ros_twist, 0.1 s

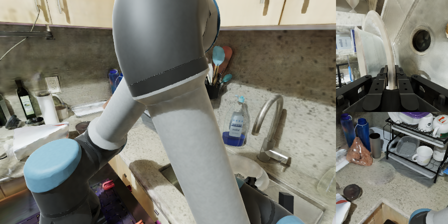R 490 -286 195, 66 53 -53, -42 -33 -85, 11. Camera -14 -401 700, 62 66 -42, 73 -68 3

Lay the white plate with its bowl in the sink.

twist: {linear: {x: 0.007, y: -0.009, z: -0.034}, angular: {x: -0.05, y: 0.00, z: -0.02}}
gripper: {position: 0.000}
